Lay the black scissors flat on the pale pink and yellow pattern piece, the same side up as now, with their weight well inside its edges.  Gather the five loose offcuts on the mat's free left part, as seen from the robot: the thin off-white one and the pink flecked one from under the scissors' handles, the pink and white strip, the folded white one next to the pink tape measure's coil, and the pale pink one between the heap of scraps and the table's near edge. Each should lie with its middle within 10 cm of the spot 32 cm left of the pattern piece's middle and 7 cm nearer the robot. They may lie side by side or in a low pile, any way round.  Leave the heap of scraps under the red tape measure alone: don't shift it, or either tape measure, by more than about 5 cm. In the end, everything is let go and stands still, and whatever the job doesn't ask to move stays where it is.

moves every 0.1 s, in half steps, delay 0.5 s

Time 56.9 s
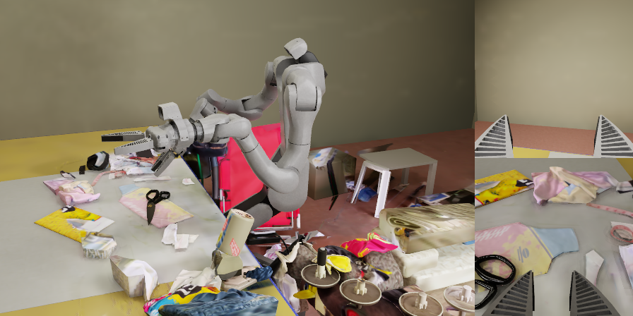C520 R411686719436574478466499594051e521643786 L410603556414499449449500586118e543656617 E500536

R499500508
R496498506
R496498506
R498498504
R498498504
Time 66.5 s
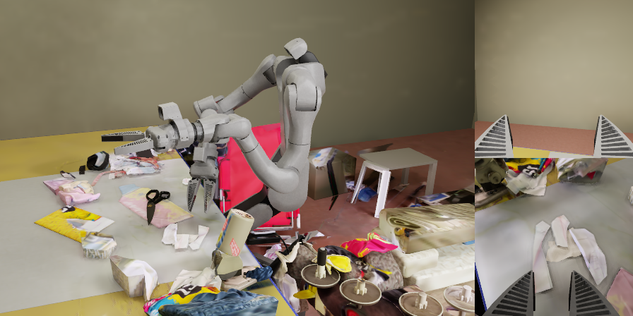C520 R465686627490580441402503521051e487633749 L410603556414499449449500586118e543656617 E500536

R463498643520510498500e489430589
R453490643518512499500
R463494643518510497506
R468496644518508497506
R469496642518510497505e514426573
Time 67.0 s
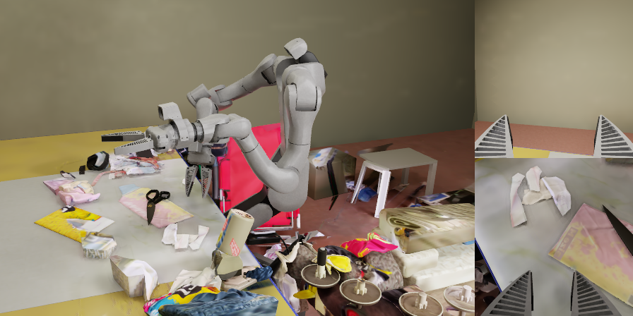C520 R460688663491590457404504529056e485625769 L410603556414499449449500586118e543656617 E500536

R464496644520510498500
R456494619514510501500
R466506602512508501500
R484522577504504502500
R485526557498500504500
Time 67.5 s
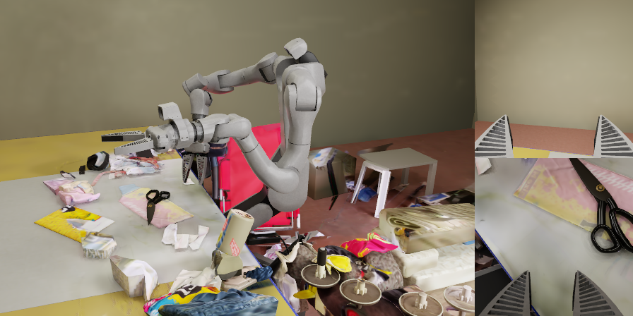C520 R454689698492596473407503537061e487611787 L410603556414499449449500586118e543656617 E500536

R500518530e534486533
R503506510e513484515
R486488497
R492492497
R498496500
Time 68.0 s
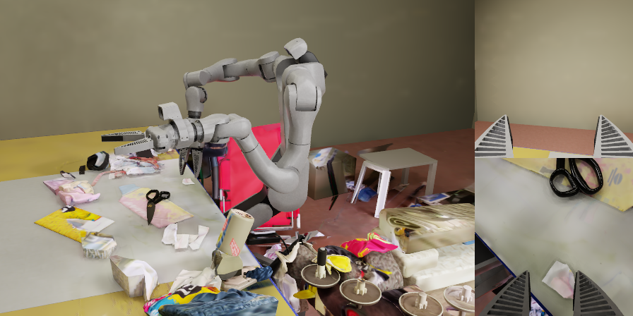C520 R447693721490597479409500542062e493602799 L410603556414499449449500586118e543656617 E500536

R498496500
hold
hold
Re499470508
Re495442512
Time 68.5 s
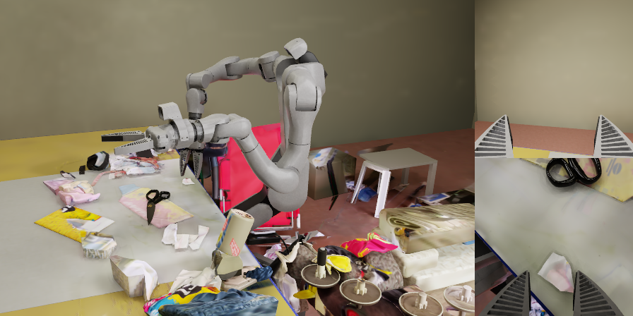C520 R447694722490597479409500542062e496600802 L410603556414499449449500586118e543656617 E500536

R472480496497502508500e489424509
R470480496497502508500e488418505
R467474489497502508500e484412499
R463470485495502510500e484418497
R459470487495502510500
R472478496498502506500
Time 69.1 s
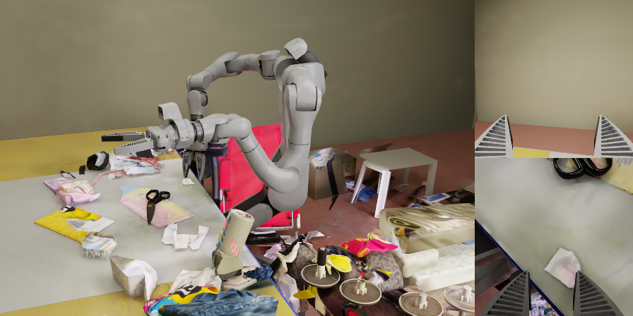C520 R452697724494598480409503541062e495594803 L410603556414499449449500586118e543656617 E500536

R494494504
R500500504
R503504508
R507508511
R507506507
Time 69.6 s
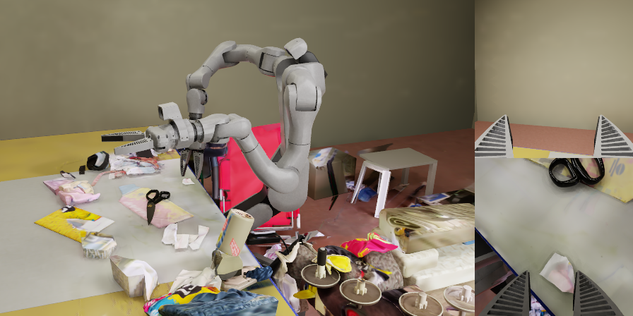C520 R447693722490597479409500541062e493583802 L410603556414499449449500586118e543656617 E500536

R506506504
R504504504
R504502502
R502502502
hold
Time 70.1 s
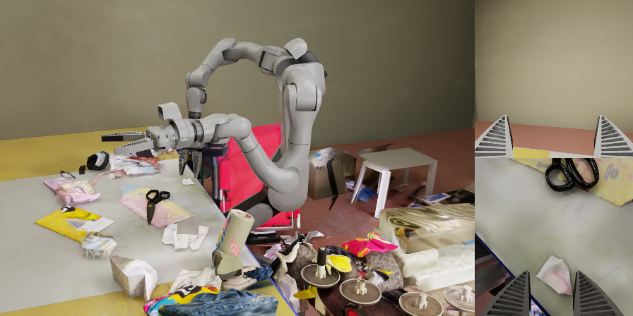C520 R447693722490597478409500541062e492580802 L410603556414499449449500586118e543656617 E500536

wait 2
R496512496500504500500
R493522489498508500500
R495526490500508500500
R497526492500508500500
R497520492
R498514494
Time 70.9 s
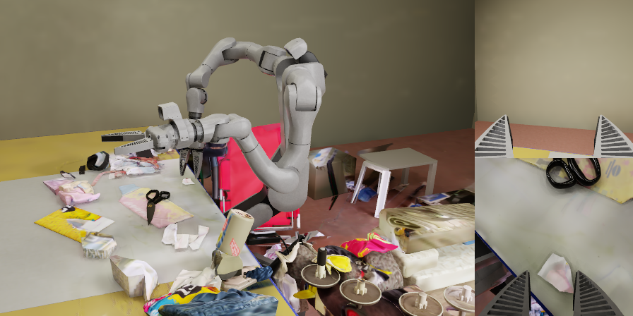C520 R447694722490597479409500543062e492580802 L410603556414499449449500586118e543656617 E500536

R498508496
R498506498
R498506500
R498506500
R498504500500502500495
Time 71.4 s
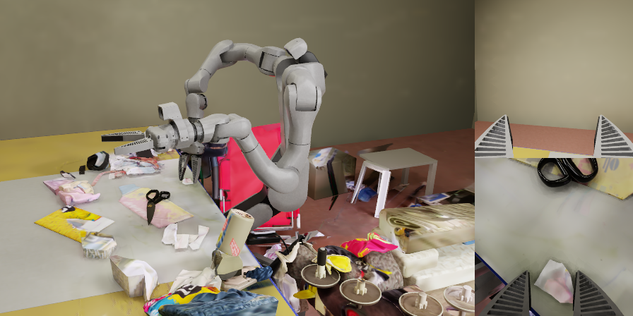C520 R446699720489597479412500547062e490582801 L410603556414499449449500586118e543656617 E500536

R500504500500500500495
R500504500500500500495
R500506498500500500495
R500504498500500500495
R500500500500500500495
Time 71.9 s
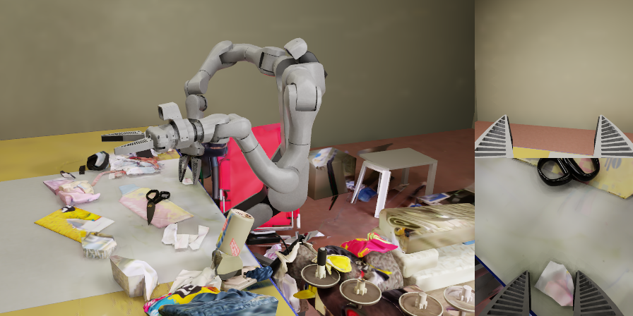C520 R446700720489597479412500548061e490583800 L410603556414499449449500586118e543656617 E500536

R500498500500500500495
R502500500500500500495
R502500500500500500495
R502500500500500500495
R500500500500500500495
